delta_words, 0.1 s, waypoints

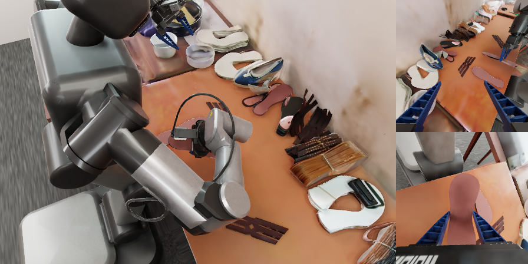R -19 855 577, -39 85 34, 1 -37 93, 55. L -53 657 925, 66 65 -39, -50 -1 -87, 100. Camera 958, 0 80 59, 100 0 0

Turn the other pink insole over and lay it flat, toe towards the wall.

R right 9 down 38 near 54 tipnear 7 ccw 8 tipright 11 close 22 L right 0 open 1
